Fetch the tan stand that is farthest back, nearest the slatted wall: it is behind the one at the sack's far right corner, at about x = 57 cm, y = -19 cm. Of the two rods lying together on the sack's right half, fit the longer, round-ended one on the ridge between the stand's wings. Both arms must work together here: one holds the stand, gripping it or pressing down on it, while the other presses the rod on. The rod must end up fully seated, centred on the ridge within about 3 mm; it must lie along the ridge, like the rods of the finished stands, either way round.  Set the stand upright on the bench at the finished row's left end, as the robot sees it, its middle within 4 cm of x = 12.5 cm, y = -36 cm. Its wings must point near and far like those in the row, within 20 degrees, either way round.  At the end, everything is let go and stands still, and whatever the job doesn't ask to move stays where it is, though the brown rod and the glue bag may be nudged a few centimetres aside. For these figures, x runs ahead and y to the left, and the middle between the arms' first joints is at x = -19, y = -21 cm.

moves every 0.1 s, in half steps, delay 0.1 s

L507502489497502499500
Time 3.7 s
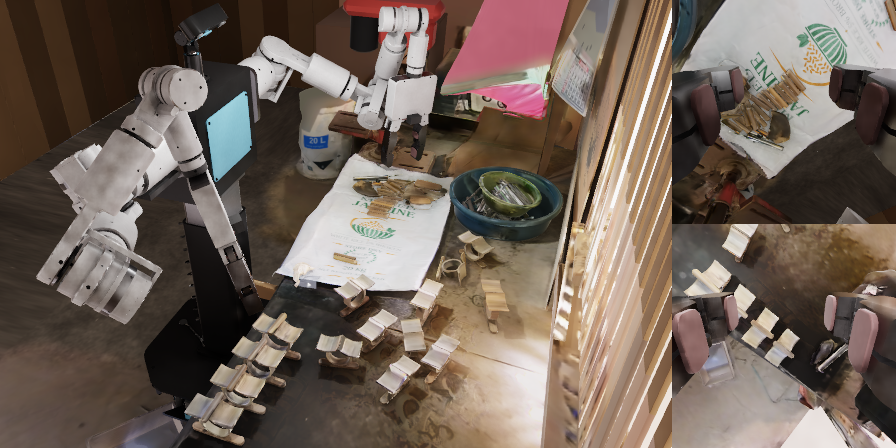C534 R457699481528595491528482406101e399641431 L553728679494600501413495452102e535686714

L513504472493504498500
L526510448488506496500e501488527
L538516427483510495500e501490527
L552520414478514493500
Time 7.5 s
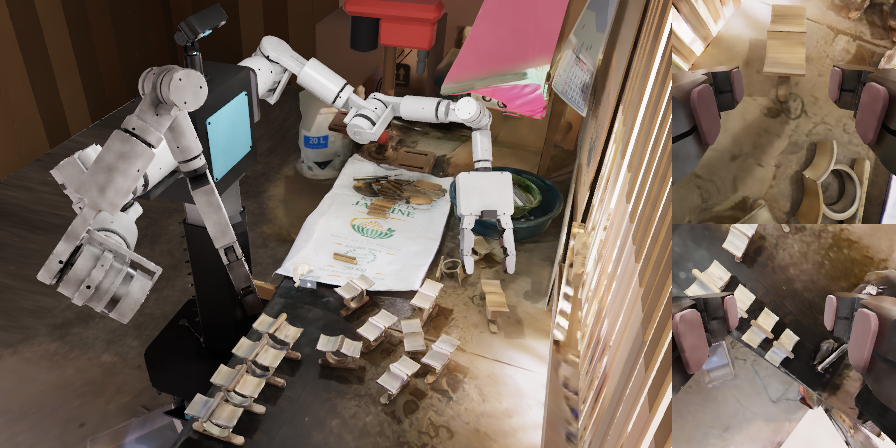C534 R457699481528595490528482406101e399641431 L608765579503574433400499495102e531688687

L504526464500494500500e493502475
L501518474
L500512483
L502506493
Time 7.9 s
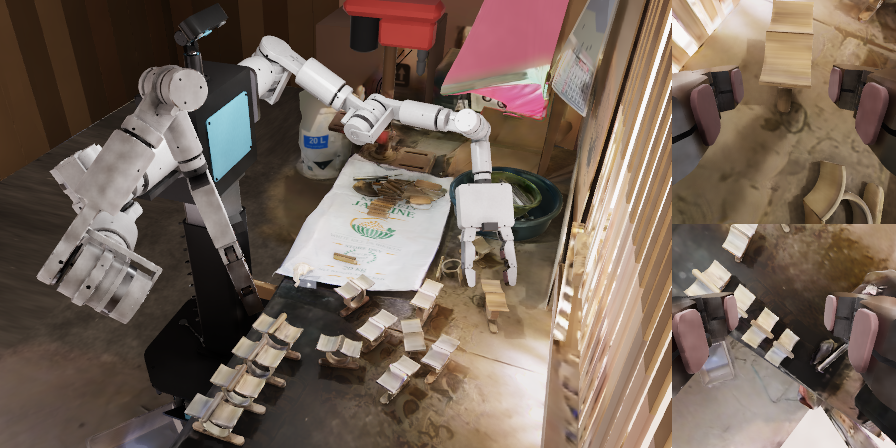C534 R457699481528595490528482406101e399641431 L609771573505574433400499492102e530687682

Le499510504
Le498518507
Le496518508
Le496518508
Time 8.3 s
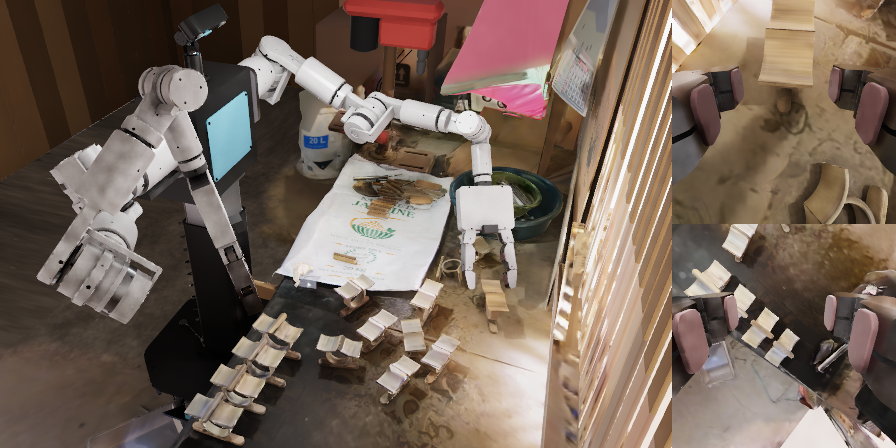C534 R457699481528595490528482406101e399641431 L609771572505574433400499492102e530685681

Le496518508
L497500499500500500493e496518508
L500500500500498500493e496518508
L500502500500500500487e498514505
L498502501500500500487
L500498500500498500487e498512505
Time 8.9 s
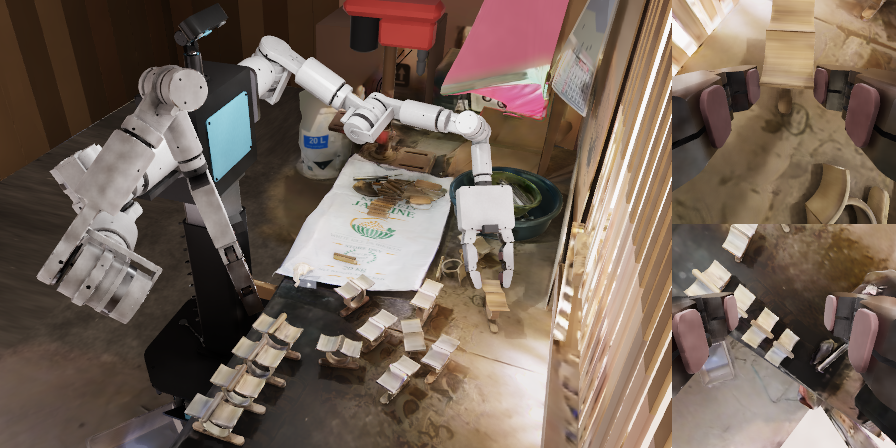C534 R457699481528595490528482406101e399641431 L609771573505574433400499492076e530686681

L499498498499500498487
L500500500500500500487
L501502502500500500487e501496497
L500500500500500500487
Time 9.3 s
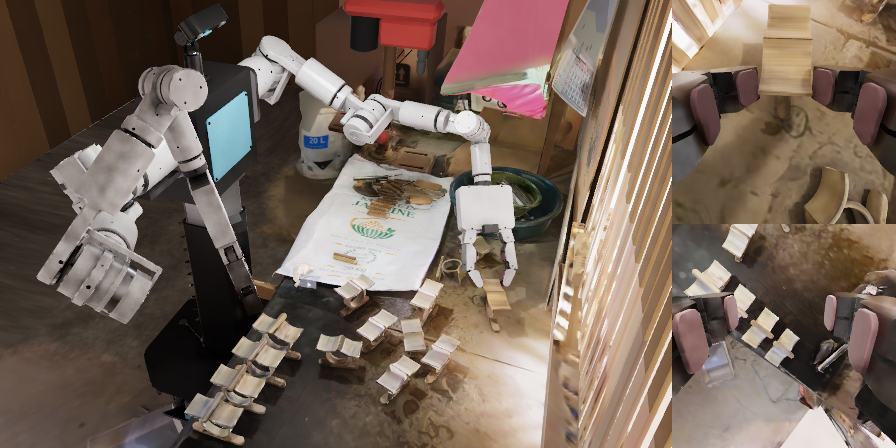C534 R457699481528595490528482406101e399641431 L609771572505574433400500492046e530687682

L499500498500500500487
L500500500500500500487
L500500500500500500487
L500500500500500500489
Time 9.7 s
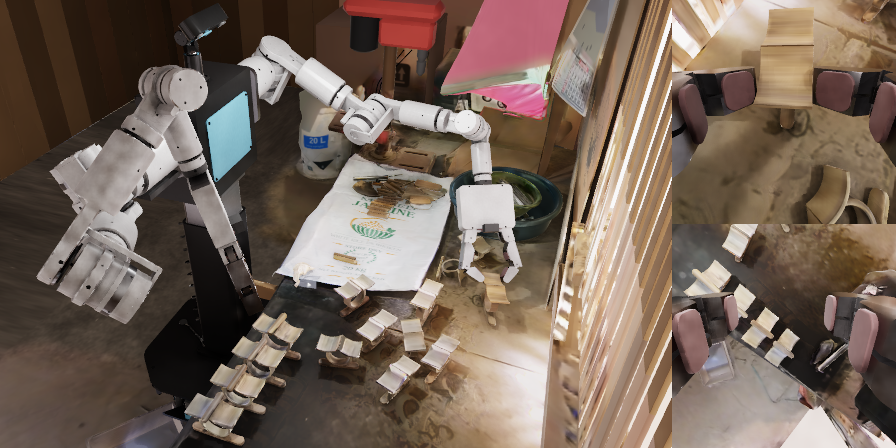C534 R457699481528595490528482406101e399641431 L610770572506574433400500492024e530687682

L500500500500500500493
L500500500500500500493
L500500500500500500493
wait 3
R510504509502498499500 L495488504
R517506517504494499500 L490478508499502498490
R535514539505488496500 L478452516501508496490
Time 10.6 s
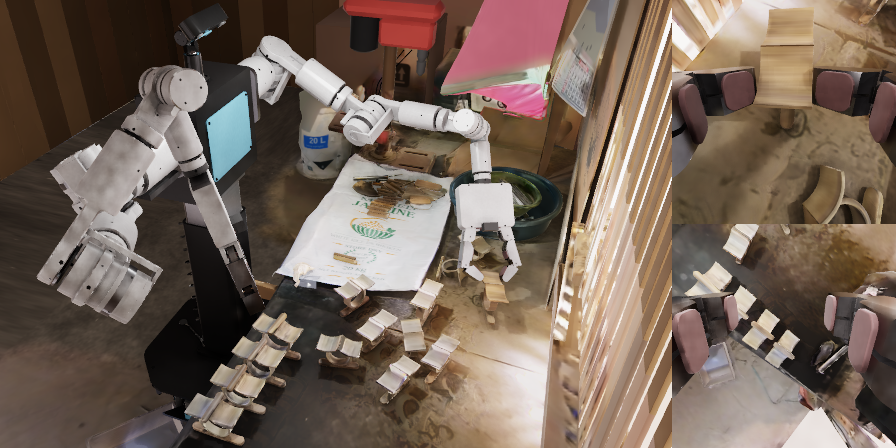C534 R458700482529595491529483406101e400641431 L609768572505573432400500492024e530689683

R552522556509482495500 L466432525500510494490
R566530574511478494500 L458412530499512492490
R576534583513476495500e511510502 L448406538501512491490
R577536587515472495500e507508502 L438422547502514493490
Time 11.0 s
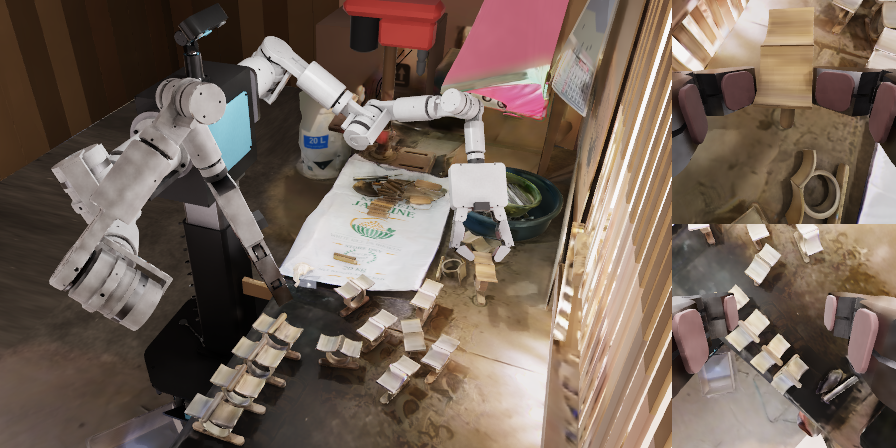C534 R471704495533594503541488410101e404645431 L601753578504574432400505500024e530696691

R576536583514474493500 L429438552500516494490
R577536585514474493500 L418464563499516498490
R577536587513474495500 L410482570499516498490
R577538587513476495500e527502510 L406496576500516500490
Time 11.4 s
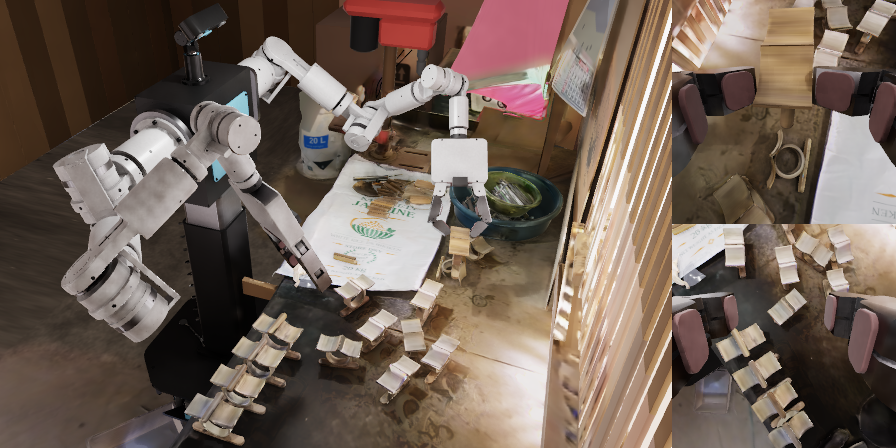C534 R488711514537591520559494419101e408649432 L584742589498574433401508512024e528702701

R576540590514474493500e523498511 L401500575500518500490
R572542585513476493500 L406516571500516500490
R570544590513478495500 L412530569500514500490
R565548594511478496500 L423556563498512501490
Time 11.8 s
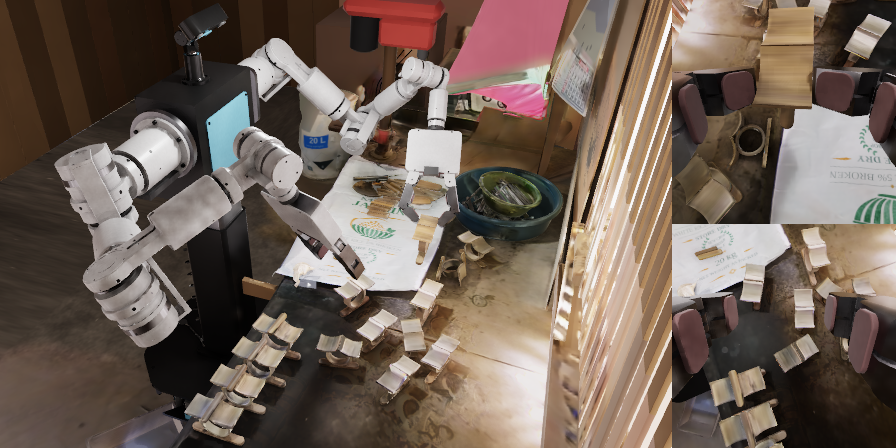C534 R505719533536586535573497431101e415651435 L563743604489574433403508524024e523712714

R560552591511480496500e545484526 L433576556496510501490
R554556593511480496500e547482530 L442580546497508503490
R552560592509482495500 L452576538497506503490
R548562595507482495500 L469560526
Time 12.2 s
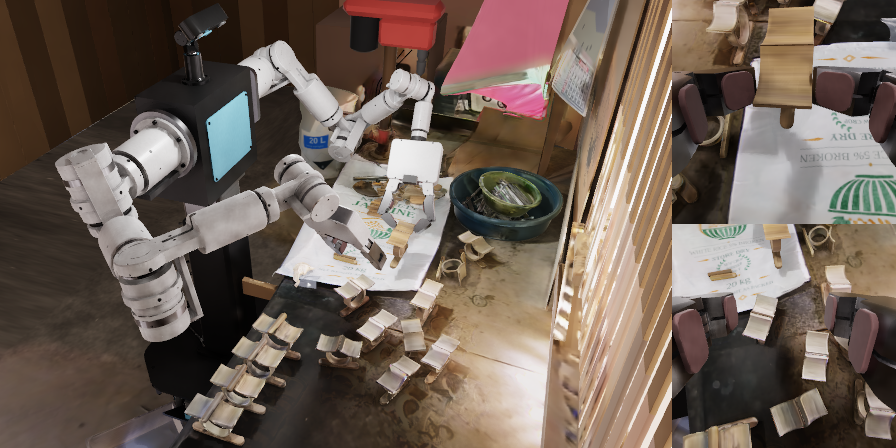C534 R518729553533581548583500444101e426650441 L550757615484572433405508531024e512723724

R544566599508482497500e565486553 L479546518498502501490
R542566595508484497500 L488532508
R540564590508486497500 L495524504e485516493
R532556578506488498500 L498512501e492510490
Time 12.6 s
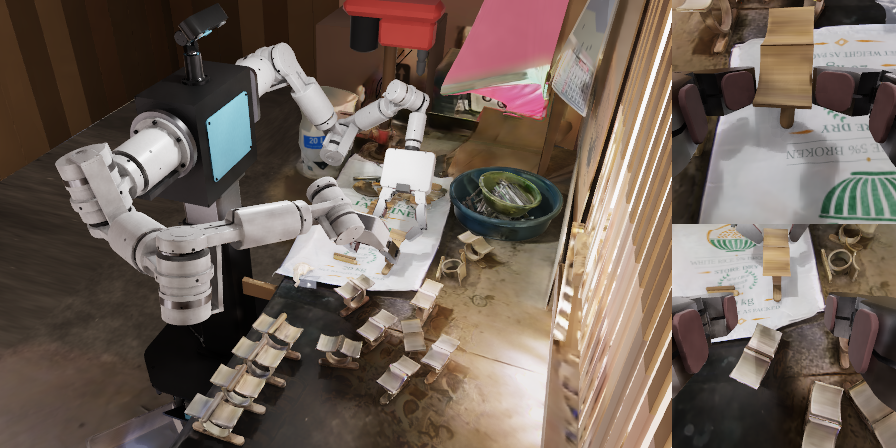C534 R528742574529577557589500455101e439648451 L546766618482571432406508533024e506729728

R526556561502492499500
R522548551
R518546545502498499500
R515548541
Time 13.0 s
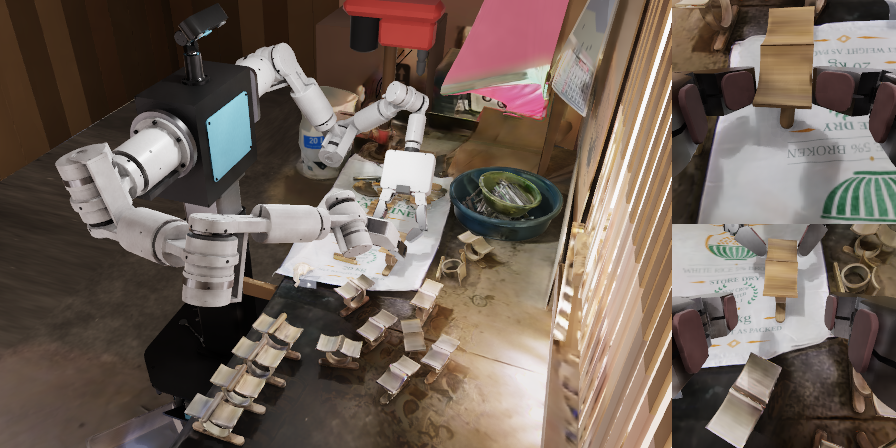C534 R533751587527574561592500460101e449648462 L546767618483571432406508533024e505730727

R513552538
R513548536
R513546536
R509534526
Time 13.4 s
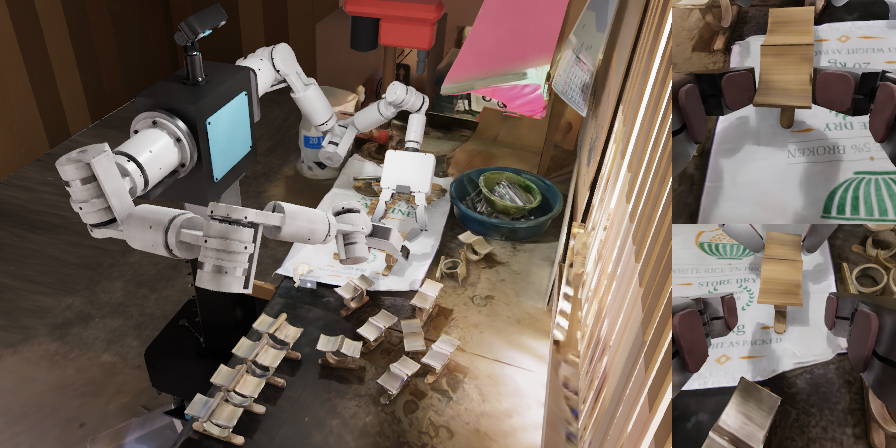C534 R537761596527574562592500460101e455648471 L546767618483571432406508533024e505730727

R503522516
R502510506
R501504502
hold
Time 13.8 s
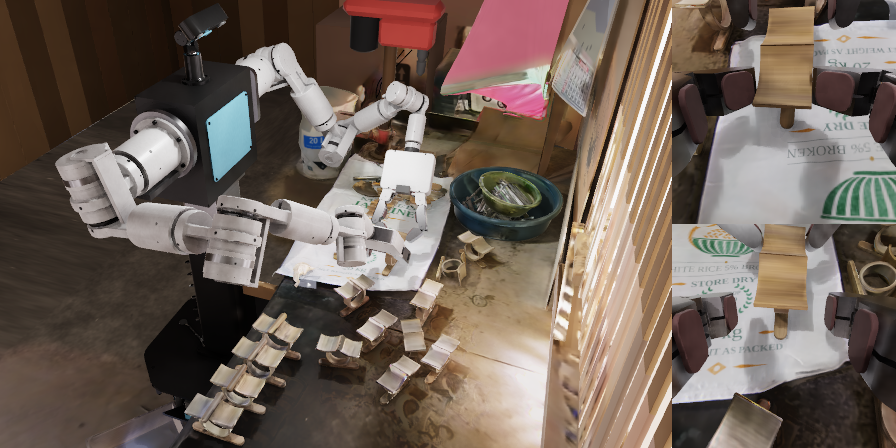C534 R538765599527574562592500460101e457648476 L546767618483571432406508533024e505730727

hold
hold
R501502502 L500500500500500500540
R503502501501502502500 L500500500500500500540
R503504503 L500500500500500500540
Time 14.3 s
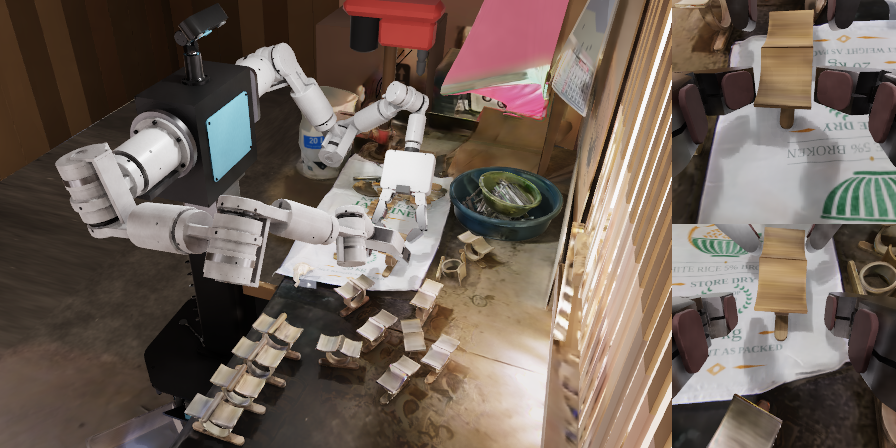C534 R538765599527574562592500460101e457648476 L546767618483571432406508533046e505730727

R503504503500504500500e503480516 L500500500500500500540
R501502502500504500493e503476516 L500500500500500500530
R497502499498500501493 L500500500500500500509
R501500502500500500487
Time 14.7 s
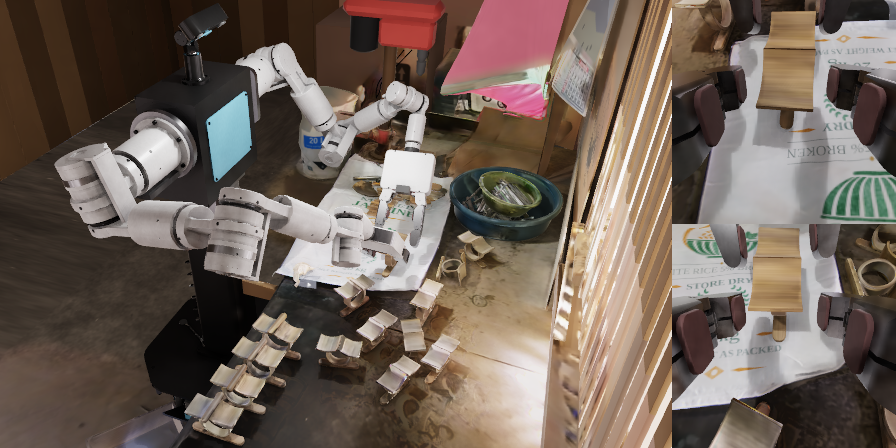C534 R538766599528574561591500458091e458646478 L546767618483571432406508533101e505730727

R503502501500500500487
R501502502500500500487
R501500502500500500487
R500500500500500500487e502486512 L503490508
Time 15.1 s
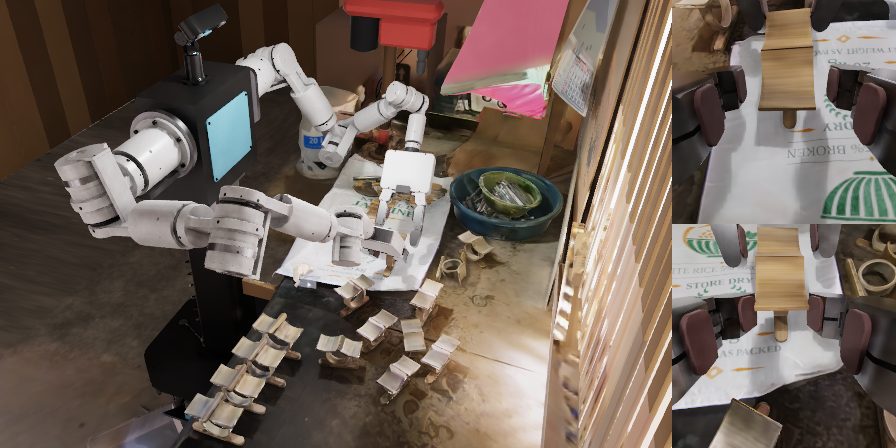C534 R539766600528574561591500458056e458645479 L546767618483571432406508533101e505730727

R500502500500500500487e502484512 L505482513
R498504501499500503487 L509460531
R502500499500500500487 L512440545
R502498499500500500487 L502436554496500501500e511482519
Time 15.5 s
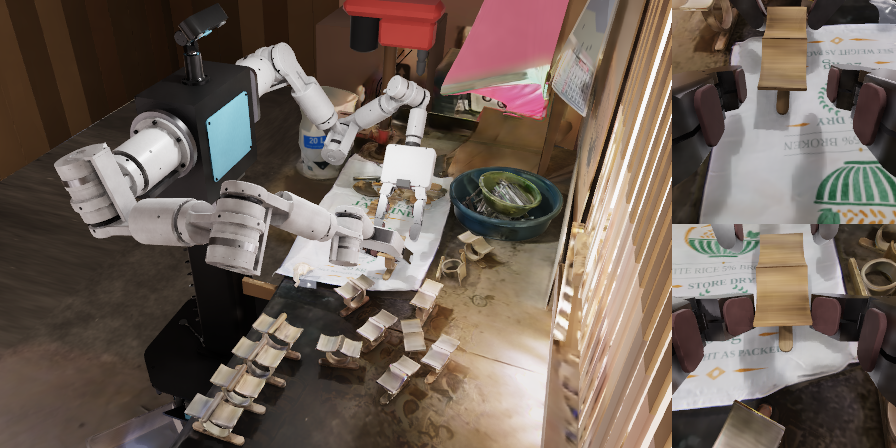C534 R538766600527574561591501459030e459644480 L546762623482571432406507533101e506728729

R500500500500500500488 L485440560491500505500e496492525
R502500499500500500489 L447470553482502510500
R500500500500500500493e501486510 L415498547475504513500
R500500500500500500493e502484512 L397520539472504516500
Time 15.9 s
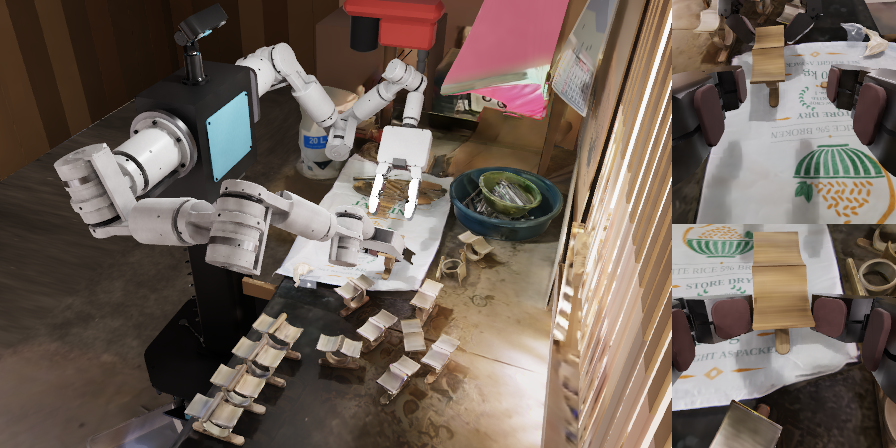C534 R539766600527574561591501459024e459643480 L539751634478563426406506534101e502729735

R497502499500502500493 L395526533471504519500
L407542507472504518500
L424556482472504518500e411552470
L440562457476504517500e434542451
